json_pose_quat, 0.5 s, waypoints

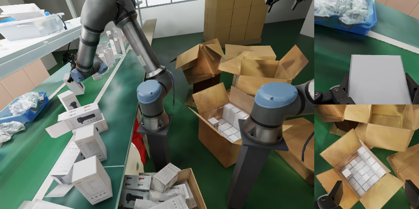R 376 -311 1176, 51 1 -86, 0 -100 -1, 88. L 198 917 916, -8 78 -62, 87 36 33, 75. Camera -566 5 1314, 76 29 -59, 26 -96 -13
{"right": {"position": [0.376, -0.311, 1.176], "rotation": [0.003, -0.965, 0.003, -0.263], "gripper": 0.088}, "left": {"position": [0.198, 0.917, 0.916], "rotation": [0.252, -0.440, -0.786, -0.354], "gripper": 0.075}}

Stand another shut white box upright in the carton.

{"left": {"position": [0.270, 0.734, 0.932], "rotation": [0.204, -0.468, -0.761, -0.401], "gripper": 0.074}}
